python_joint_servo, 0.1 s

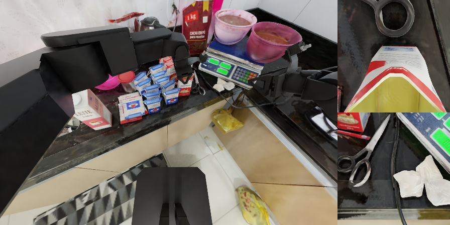R joints -5 60 10 -118 -62 -4 45, 526 -299 206, 74 37 -57, 44 -90 -2, 51. L joints 73 -6 -88 55 71 -31 -66, 637 -55 105, 4 -23 -97, -99 -15 0, 44. Torso joints 13. Base. Camera 218 25 503, 50 0 -87, -1 -100 0
right.servo_j([-0.089, 1.048, 0.178, -2.062, -1.078, -0.064, 0.782])
right.gripper.move(0.051)
left.servo_j([1.282, -0.102, -1.542, 0.961, 1.231, -0.542, -1.146])
left.gripper.move(0.044)
torso.move(0.013)
base.move(0.000, 0.000, 0.000)

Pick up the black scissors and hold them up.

right.gripper.move(0.052)
left.servo_j([1.284, -0.103, -1.540, 0.964, 1.234, -0.541, -1.149])
left.gripper.move(0.041)
